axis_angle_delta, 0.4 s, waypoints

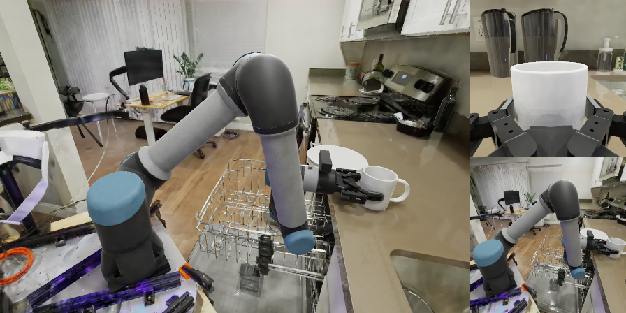R 593 -296 49, 62 -78 0, -78 -62 0, 80. Camera -33 -489 405, 53 72 -44, 81 -59 0

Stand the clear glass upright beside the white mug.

position: -0.3 0.3 0.2; gripper: 8.5
